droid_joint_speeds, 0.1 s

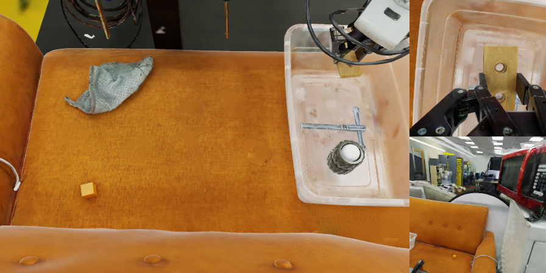R joints 36 55 9 -112 1 157 35, 337 386 183, -23 -2 -97, -8 100 0, 39. Camera 769 104 675, -45 0 -89, 0 100 0

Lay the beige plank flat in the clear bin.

[0.07, 0.68, -0.03, 0.60, 0.06, 0.07, 0.13, 0.83]
